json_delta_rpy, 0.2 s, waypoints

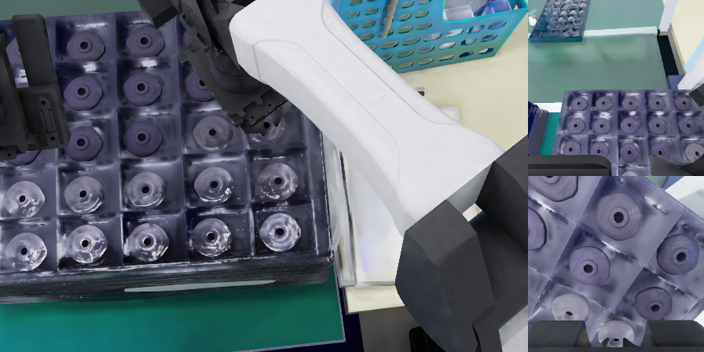R 349 -11 194, 14 0 -99, 49 -87 7, 13. L 337 211 334, 77 1 -64, -1 -100 -3, 73. Camera 97 19 848, 29 -3 -96, -11 -99 0

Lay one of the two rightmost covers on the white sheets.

{"right": {"position": {"x": -8.2, "y": -21.1, "z": 40.7}, "rotation": {"roll": 2.9, "pitch": -5.2, "yaw": 0.4}, "grip": 0.00}, "left": {"position": {"x": 0.0, "y": 0.0, "z": -0.1}}}
